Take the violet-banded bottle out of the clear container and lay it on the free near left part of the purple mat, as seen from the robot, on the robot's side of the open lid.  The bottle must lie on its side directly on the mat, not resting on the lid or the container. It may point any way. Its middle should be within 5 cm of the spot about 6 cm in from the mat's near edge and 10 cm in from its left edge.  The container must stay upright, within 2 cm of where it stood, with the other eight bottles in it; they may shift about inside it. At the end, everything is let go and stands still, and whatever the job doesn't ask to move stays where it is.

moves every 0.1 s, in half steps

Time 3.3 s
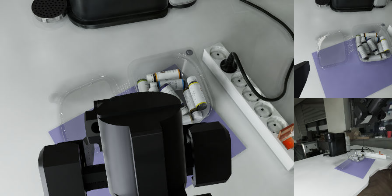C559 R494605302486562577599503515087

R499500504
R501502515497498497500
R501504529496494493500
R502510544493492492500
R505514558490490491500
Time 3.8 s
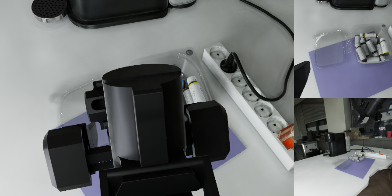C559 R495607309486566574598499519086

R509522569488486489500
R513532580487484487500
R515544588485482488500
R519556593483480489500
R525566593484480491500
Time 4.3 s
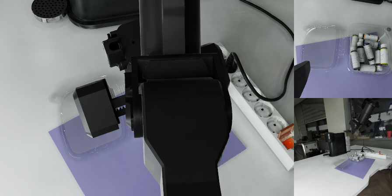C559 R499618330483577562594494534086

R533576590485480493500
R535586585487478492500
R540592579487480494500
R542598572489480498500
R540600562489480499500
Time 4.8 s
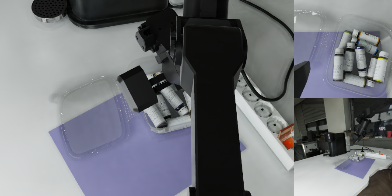C559 R508641349476584548586495551086

R540598550489482499500
R537590540492484501500
R534580531494488502500
R527566523496490501500
R520550514498492501500
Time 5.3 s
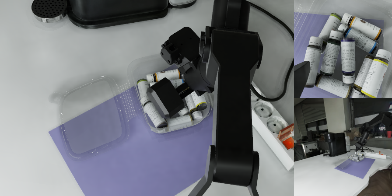C559 R517662357470587540580500561086

R513528508
R503510503
hold
hold
hold
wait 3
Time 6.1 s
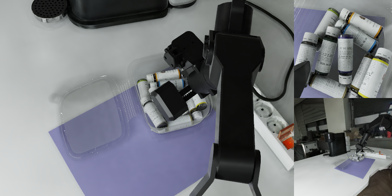C559 R517665358469587539579500562086

R498512501497500499460
R494524502497500499460
R494530502495500498460
R494530502495500498480
R496524501
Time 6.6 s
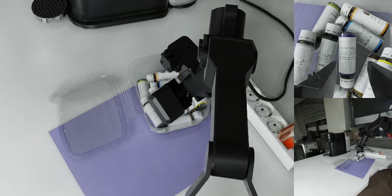C559 R516670358470588537578500562031

R496524501
R498522501497500499500
R498518501
R496518501
R498516501
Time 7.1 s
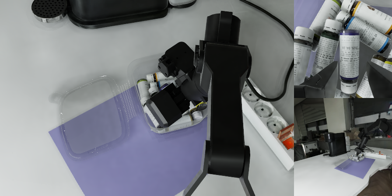C559 R516674358471588536578501562029

R499516503
R497514503
R496512501
R496512499
R498508501
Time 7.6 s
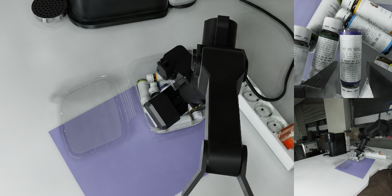C559 R515677359471589536578501562029

R498508501
R500510500
R501510502
R496510501
R499510503
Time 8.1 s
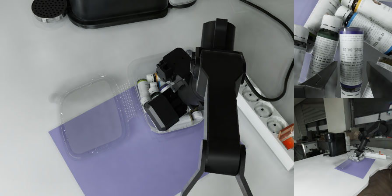C559 R515679359471589536578501562029

R498512501
R498510501
R498512501
R500508500
R500504500
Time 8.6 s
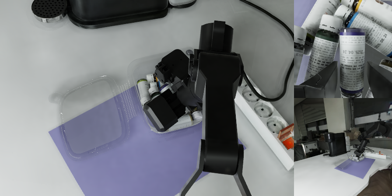C559 R514681360471588536578500562029

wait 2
R499504498
hold
R500502500497500499495
R500502500497500499495
R497500499499500498491
R500498500502500499491
R502500499500500500495
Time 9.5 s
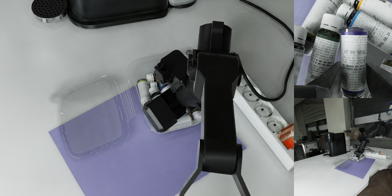C559 R514681359471589536578500562021

R500500500500500500491
R500502500500500500495
R500502500500500500495
R499488498500500500495
R501476496500500500505
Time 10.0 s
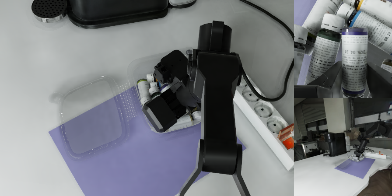C559 R514681359471589535578501562021

R501468496
R497474497
R496474495
R500472494
R499468492
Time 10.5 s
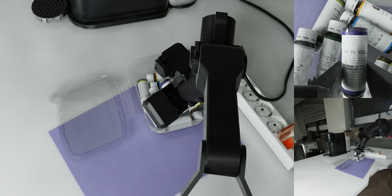C559 R514674358471589535579501562021

R497468492
R496468493
R496474495
R497474492
R496472489
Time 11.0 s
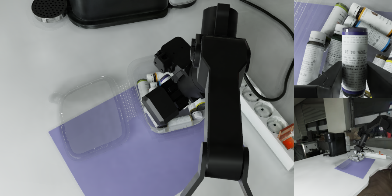C559 R514667356471589535578501562021

R494470489
R496472489
R496472489
R497478492
R496490495
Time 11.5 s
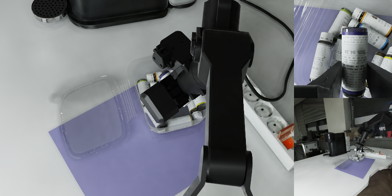C559 R513661354471589536578500562021

R499496498
hold
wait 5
R494500496
R486504484495500498500
R474506467490502495500
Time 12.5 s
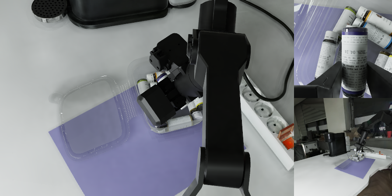C559 R511662351472590534578501562021

R461508448487502492500
R455514431484502491500
R453516419483502489500
R455518410483502487500
R461518405483502487500
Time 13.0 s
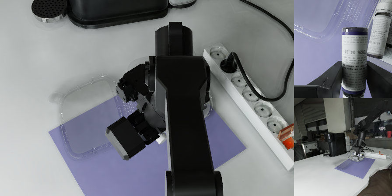C559 R500664332482596521579502561021

R469518409485502488500
R479516419488502489500
R486514435492500490500
R493508460496500493500
R499504484
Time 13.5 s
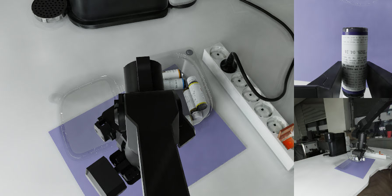C559 R496667316490599514579500561021

hold
hold
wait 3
R500512500
R498524501
R500530500
